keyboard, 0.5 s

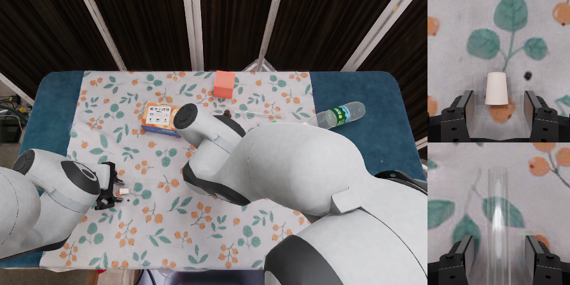R 57 829 264, 38 92 -2, -1 -2 -100, 43. L -309 829 156, 27 96 1, 5 0 -100, 43. Camera 852, 0 93 36, 100 0 0

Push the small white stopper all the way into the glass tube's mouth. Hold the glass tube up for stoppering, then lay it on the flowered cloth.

L> x1
